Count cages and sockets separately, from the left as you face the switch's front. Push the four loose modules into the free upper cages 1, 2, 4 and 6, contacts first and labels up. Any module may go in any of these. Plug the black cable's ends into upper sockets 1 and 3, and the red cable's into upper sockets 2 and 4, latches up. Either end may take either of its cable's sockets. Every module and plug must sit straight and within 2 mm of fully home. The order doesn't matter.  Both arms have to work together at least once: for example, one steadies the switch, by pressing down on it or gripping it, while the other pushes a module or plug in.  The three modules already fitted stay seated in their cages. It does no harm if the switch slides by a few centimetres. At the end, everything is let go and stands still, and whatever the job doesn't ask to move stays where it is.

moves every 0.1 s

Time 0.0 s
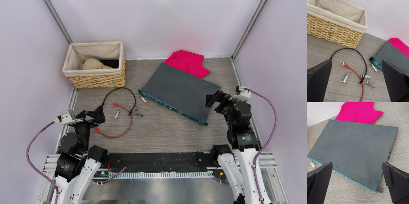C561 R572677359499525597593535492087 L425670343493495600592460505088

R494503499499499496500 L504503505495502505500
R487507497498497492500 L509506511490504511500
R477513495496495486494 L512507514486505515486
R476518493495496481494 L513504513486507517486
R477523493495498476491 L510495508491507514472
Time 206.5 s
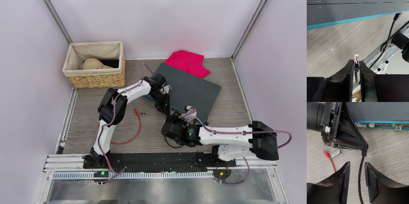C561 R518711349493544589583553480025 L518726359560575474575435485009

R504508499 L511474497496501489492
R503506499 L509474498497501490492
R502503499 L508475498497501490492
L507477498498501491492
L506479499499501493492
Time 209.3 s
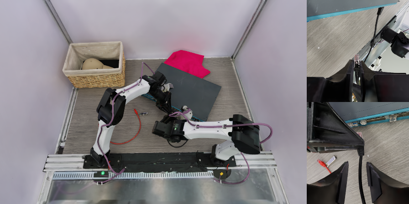C561 R516716351510553584576551459030 L521720358567568471568428488009

R499511501495503501488
R498508500496502500484
R499507500496501500492
R499505500496501500490
R499503500496500500495
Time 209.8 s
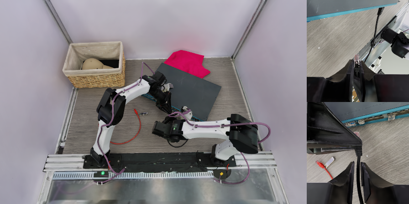C561 R516718351511554584575550458008 L521720359567568471568428488009

R499503500496500500490
R498502501497500501494
R498501501
R498501501
R498500500
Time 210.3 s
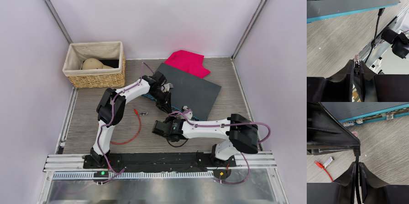C561 R516718351511555583575550456004 L521720359567569472568428487009

R498500500
R498499500
R498499500
hold
hold
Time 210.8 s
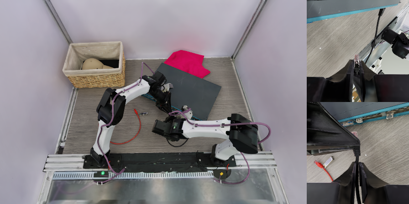C561 R516718351511556582575550455004 L520720359567569472569428487009

hold
hold
L501499499499501500518
L501499499499500500518
L501499499499500500516
hold
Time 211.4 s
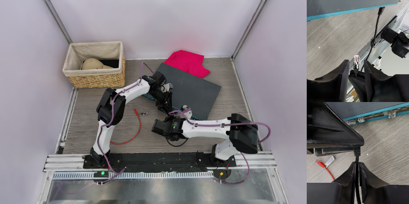C561 R515718351511556582574550456004 L520720358567568471568428488025

R502502500
R502502500
R502502500
R502501500 L499498505
R502501500 L497496509
R502501500 L495492515
R502501500 L493490521
